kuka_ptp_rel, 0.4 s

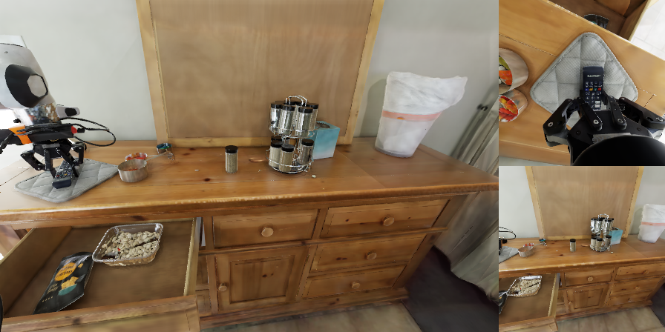R joints 19 31 6 -106 -6 137 -6, 586 267 20, 0 0 -100, -57 82 0, 45. Camera 98 -328 369, 88 5 -48, 8 -100 5

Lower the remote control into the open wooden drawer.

PTP_REL {A1 -0.30, A2 -4.19, A3 0.49, A4 0.36, A5 0.71, A6 -4.62, A7 -0.45}
GRIP(4.3)
